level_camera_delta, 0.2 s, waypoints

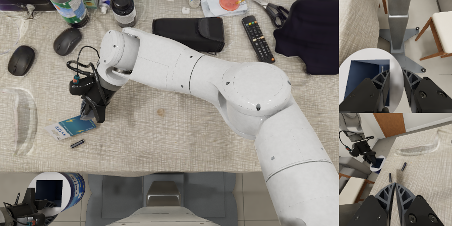R -219 769 116, -56 67 -49, -31 38 87, 1. L -329 875 -155, 41 91 1, 0 1 -100, 27. Camera 849, 2 99 16, 100 -2 0

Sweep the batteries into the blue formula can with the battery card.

R504510488498499499499 L531498495499500498473
